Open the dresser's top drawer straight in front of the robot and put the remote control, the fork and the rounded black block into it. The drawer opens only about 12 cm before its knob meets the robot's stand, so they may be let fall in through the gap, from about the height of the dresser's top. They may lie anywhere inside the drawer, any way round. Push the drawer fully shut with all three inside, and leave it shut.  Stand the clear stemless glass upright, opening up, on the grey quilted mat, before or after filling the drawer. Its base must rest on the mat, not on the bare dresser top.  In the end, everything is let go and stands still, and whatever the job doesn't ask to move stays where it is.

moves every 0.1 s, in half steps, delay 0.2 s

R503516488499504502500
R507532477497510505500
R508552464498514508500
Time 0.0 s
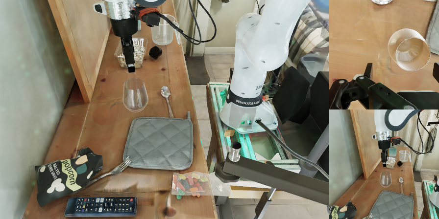C542 R474613428505600502518501402087e585510431

R510566451497518512500
R509572458498516510500
R508572469497512507500
R502562481497508505500
R499554488496506503500
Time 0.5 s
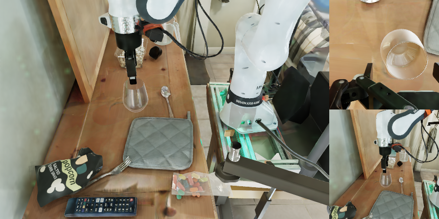C542 R475623423502600501512501401087e584510431

R496540489496506503500
R495530491496506503500
R495518491496506503500
R495510491
R495504491
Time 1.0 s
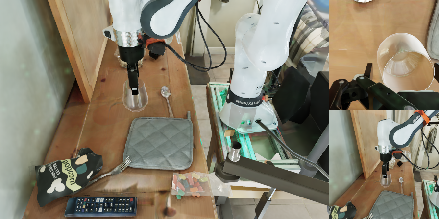C542 R476632422501600501511501401087e581510430

R494502493
R494502493
R497502492
R498502495
R500502496
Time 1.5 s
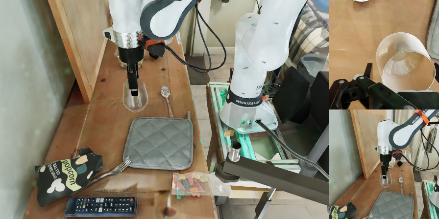C542 R476633422501600500510500400087e580510430

hold
hold
hold
hold
hold
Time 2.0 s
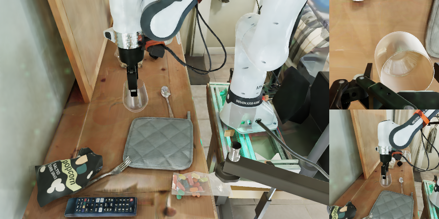C542 R476633421500600500508500400087e580510430

hold
R500498500500498500460
R500498500500498500460
R500498500500498500460
R500498500500498500460
R502480496500498500460
R503462495500498500460
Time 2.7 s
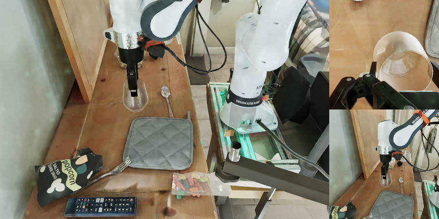C542 R475633421500600500508500400076e580510430

R513436477500500500490
R524414463
R545426433501506498490
R562444412501508498490
R573468402501510498490
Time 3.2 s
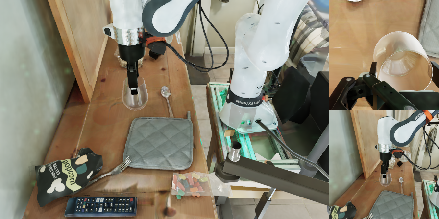C542 R476628417499600499509499400076e584510430

R577484404501510498490
R576492414503510499490
R572494423503510499490
R566492432501510498490
R559490435501510498490
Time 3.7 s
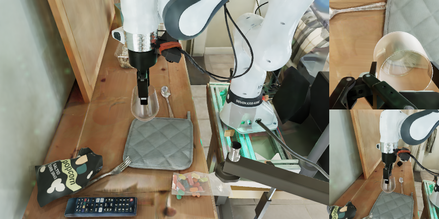C542 R487624398499600499505499400076e594512430

R553496445502510496490
R546502453502508496490
R537516469502506496490
R526526482
R515528492
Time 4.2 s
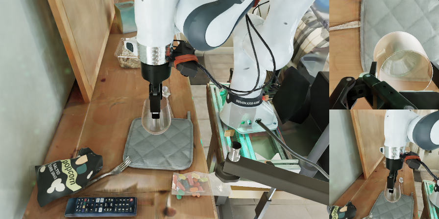C542 R496625385499600499500499400076e598513430

R505530494
R501526494
R499520493
R499512493
R496504494
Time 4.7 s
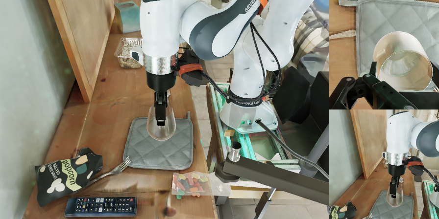C542 R499631384500600500500500400076e597512429

R498504495
R498504495
R498504495
R498504495
R498504495
R500504496
R500504496
R500504496
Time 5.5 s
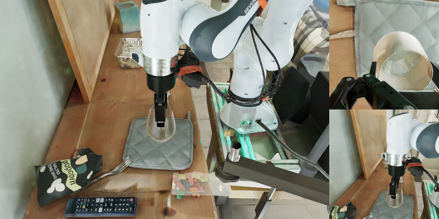C542 R499631383500600500499500400076e596512429

R500504496
R499504497500500500514
R499504497500500500512
R501504498500500500512
R503502499500500500507
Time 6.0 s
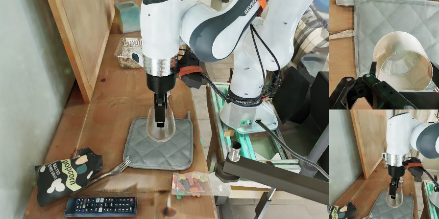C542 R499631383500600500499500400078e596512429

R502476501
R501452503
R501414512498504499500
R504380520499510497500
R507394565493532488500
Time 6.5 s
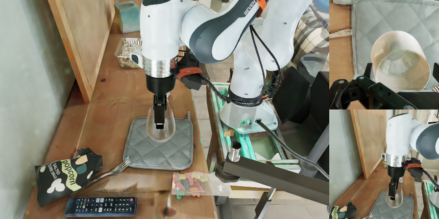C542 R498630382499600499498499400087e596512429

R508420604486552482500
R509460639483566476500
R511486654482574474500
R519502651480576473500
R528508642478578472500
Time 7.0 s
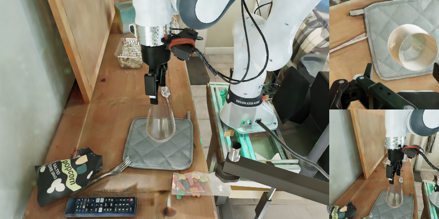C542 R497618395506600492473494404087e604514431

R539510632478578472493
R547512624475578473493
R556514615475578473489
R561514609474578475494
R569516601473578474487
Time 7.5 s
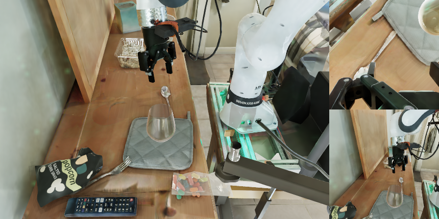C542 R500621422513596473428490431079e604514430

R574516597472578476492
R579518591470578475485
R581520587470578475491
R581526581469578476486
R579532575468576478493
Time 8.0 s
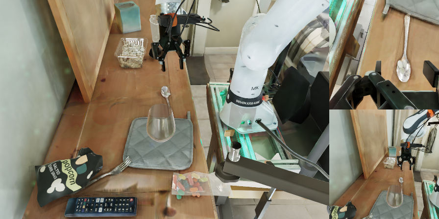C542 R511627442507588454403495477060e604514427

R581542567467576482490
R581550558464576483500
R579562548464578487495
R578574541465580490500
R575588533466578493500
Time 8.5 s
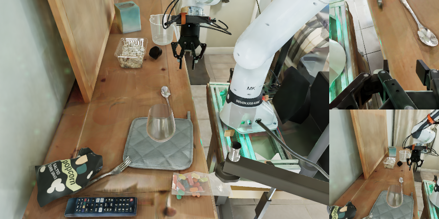C542 R525635457489578438404507526045e600513428

R574594526467576495500
R561602511472568498500
R551606500477560498500
R527604480486544498500
R508598464492530498500
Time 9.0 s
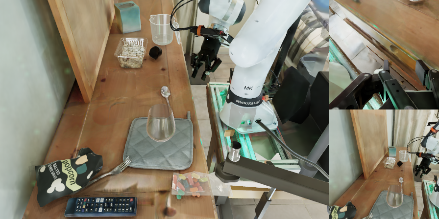C542 R537652462459566437429520567043e590511438

R490588451497516496500
R478580443502506496500
R470574442506500496500
R467570440507498499500
R467564444507496499500
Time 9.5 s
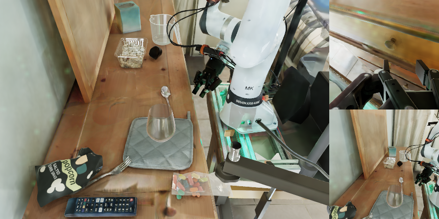C542 R535668455447564444446525580043e570513453

R469562448507498499500
R474554457506498501500
R475546464506498501500
R476536475507496503500
R474528485506496505500
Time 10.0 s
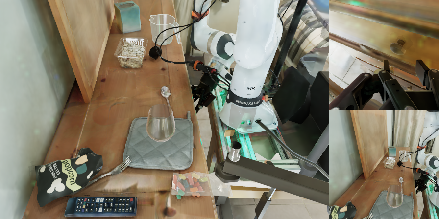C542 R530680444448567447449525582043e550519459

R478516496506496507500
R479506503504498506500
R480500508503498508500
R480496508503498508500
R479494508502498510500
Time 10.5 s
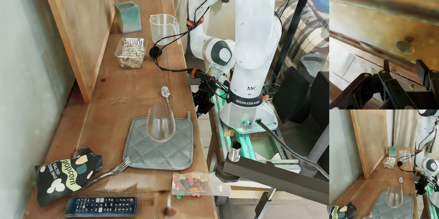C542 R529685440450569448449525582043e542523461

R479492508502498510500
R482492505503498508500
R488494503501498507500
R491496500
R496496500
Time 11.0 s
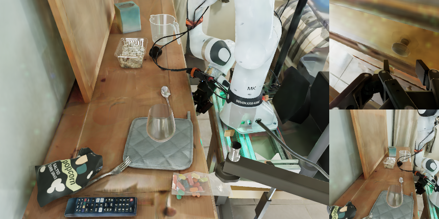C542 R527685441449568448448523582043e541524461

hold
hold
hold
R494504493501502498500
R486510487
R480514482504502497500
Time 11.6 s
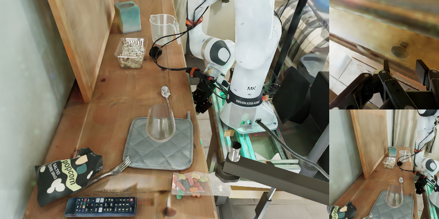C542 R526684441448567448447522582043e541524461

R481516475
R485516475
R489516477
R492516485
R494514488
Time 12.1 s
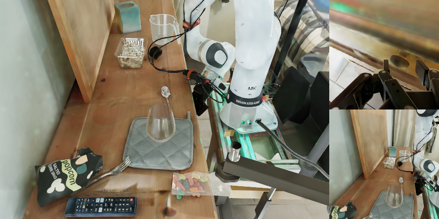C542 R522686438447568450448521583043e539524459

R496512494
R500510496
R499508497
R499508497
R499506497502498496493
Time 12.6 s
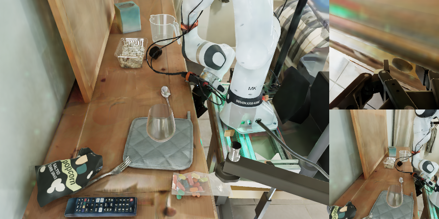C542 R521687437447568450448521583043e537525459

R498506495502498496493
R500506496501498498460
R501506498501498498464
R502504501501500498466
R503504499501500498469
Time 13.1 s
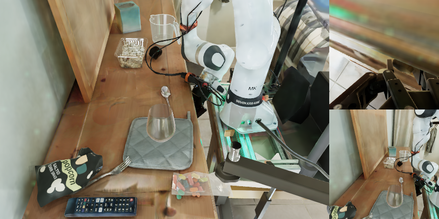C542 R521687436448569450448521583032e536526458

R503504499501500498469
R503504499501500498469
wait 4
R514500502502498496490
R526496506500496496490
R543494507499494493490
R557492510498492490490
R573492510495492487490
R579492511492494483490
R582492510491498478490
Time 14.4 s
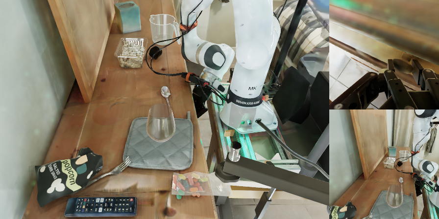C542 R523687437450569448446522581031e536526459

R579492511489502477490
R564492510492504480490
R560492509489508477490
R557492510489510477490
R556492509488512474490
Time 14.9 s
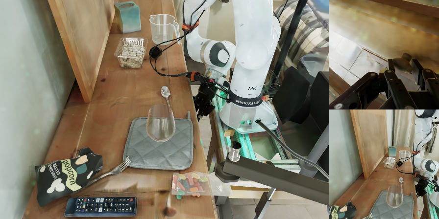C542 R532687437458570443445530578031e538526460

R547494509490512480490
R542492509489516477490
R540492508489518477490
R542492509488518474490
R539492507489516477490
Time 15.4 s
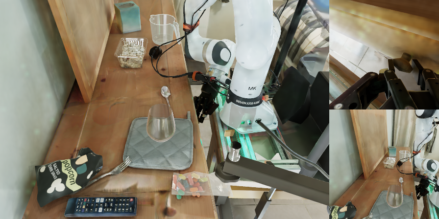C542 R537687437463571440448537577031e538525461

R538494509491516478490
R536494508491516478490
R531494508493516481490
R528494507494514484490
R525494508495514487490
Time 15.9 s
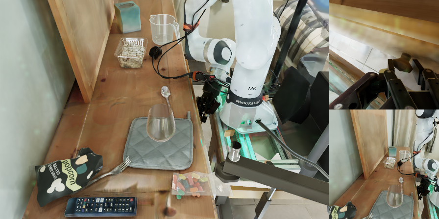C542 R540687437466571438453544577032e538525461

R525494508495512487490
R525494508495512487490
R525494508495512487490
R521494508496512489490
R516494508498510490490
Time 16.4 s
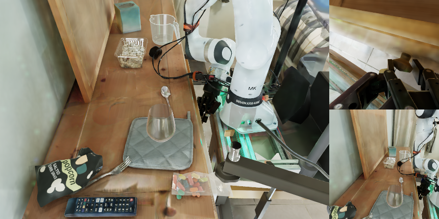C542 R541687437467571438455546577032e539525461

R512494508499510493490
R506494507500508496490
R504494506501506498490
R499494506
R495494506
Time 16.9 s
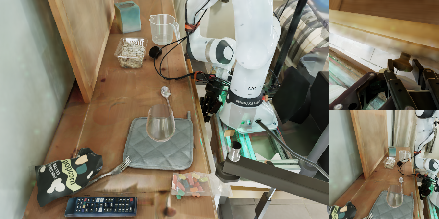C542 R543687438469572438459549577032e539525461

R495494506
R493494506
R493494506
R493494506
R493494506
R493494506
R493494506
R493494506
R493494506
R493494506
R493494506
R493494506
R493494506501502503514
R491494505501502503512
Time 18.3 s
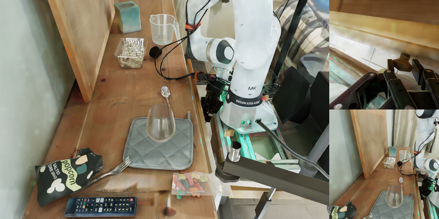C542 R544687438469572438460549577032e539525462

R490494506501502503512
R489492504502500505507
R488478506496498503500
R492466512489500499500
R493448528484504497500
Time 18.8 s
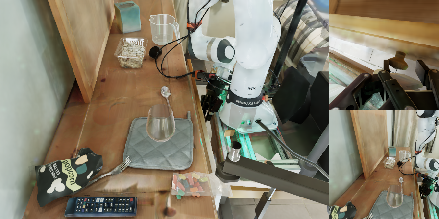C542 R544687440467573439464550579044e542524462

R492432545479510497500
R490420564483516503484
R491412580485520508484
R488410592494522522476
R485410597502522529485
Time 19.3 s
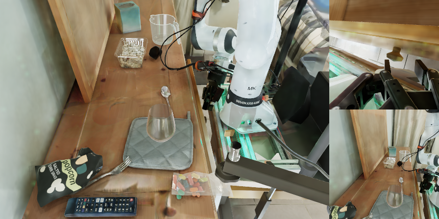C542 R546678448468569435470558576036e554518459

R473416603515522543481
R465420607525520550487
R454424607536518559487
R450430605544514565493
R437460572537510553493
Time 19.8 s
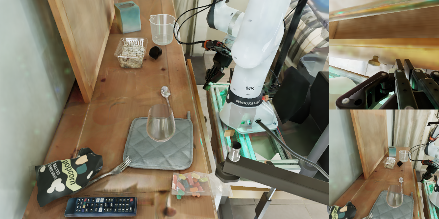C542 R545665468447566448474546585008e576513452

R427492541528506540500
R428522508516498523500
R434542484508492511500
R444554473504488502500
R452554471502488501500
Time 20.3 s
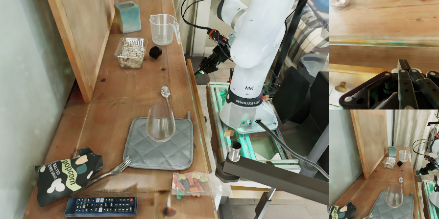C542 R535658479424557468475521595000e581512450

R458548476502488501500
R462544482504490502500
R484540492502488490500
R504536502500488476500
R522532510499486469500
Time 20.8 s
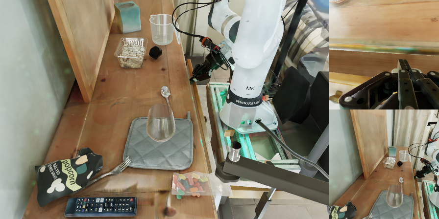C542 R528665474426557466473522594000e568514456

R530526512497486465500
R535520514498486468500
R543520516498488471500
R543520516500490476500
R541520517501492479500
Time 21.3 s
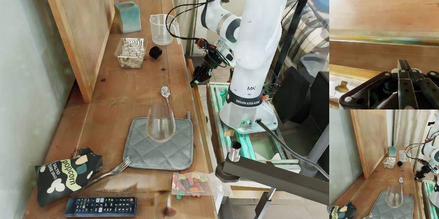C542 R531668474437566459472529591000e567514455

R534518516501492483500
R533518514503492484500
R530516512504492486500
R530516512504494486500
R523516511503494488500
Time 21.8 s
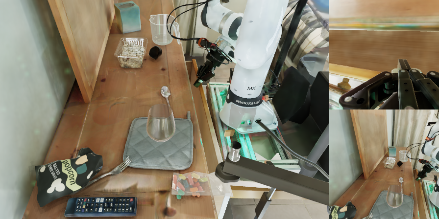C542 R536668475443570457473533590000e570513454

R521516508504494491500
R519518507504494491500
R518518504504494491500
R518518504504494491500
R518518504504494491500
R518518504504492491500
R518518504504492491500
R507510503504494491500
R496500500504494491500
R497474505503494493500
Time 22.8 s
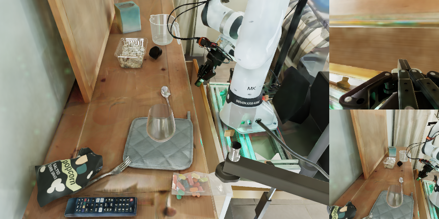C542 R537668475444571458473533591000e573513452

R498448508503494495500
R496414509506486496500
R492386507509480500500
R461364488517454497500
R436352463519428493500
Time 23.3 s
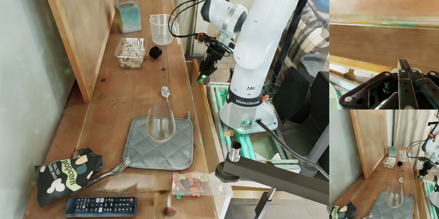C542 R540662477453576455471535589000e585512445

R418358435523406489500
R414372415525394485500
R410394395524390491514
R408412381521388497508
R408428368520390505512
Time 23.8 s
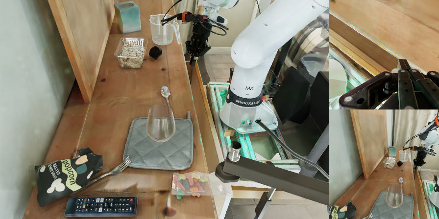C542 R528638472477585453434522572001e606516424

R409436361518388509500
R411442356516386512512
R413444352515386511507
R415450347511390510513
R416454341509392509507
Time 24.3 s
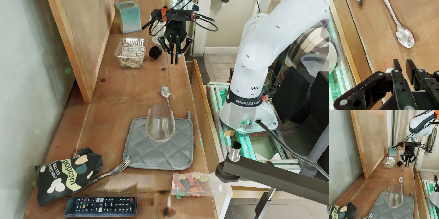C542 R509625451498594465403507523018e611518427

R420464333506398505512
R420476327505402503506
R424488320505408498511
R426498315504412497506
R432510308501418494511
